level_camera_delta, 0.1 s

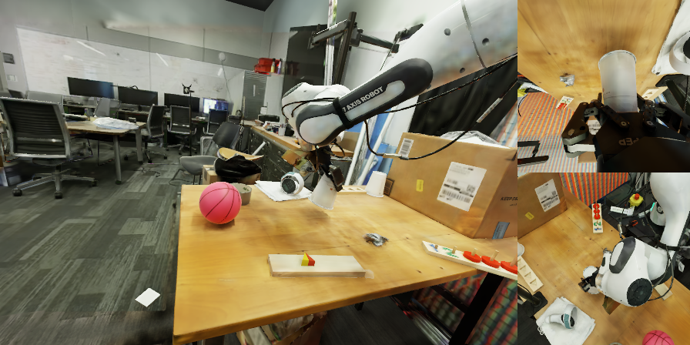R 282 215 668, 57 80 17, -26 -2 96, 69. Camera 330, 4 29 96, 99 -13 0

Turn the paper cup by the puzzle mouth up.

R503473487490497527499
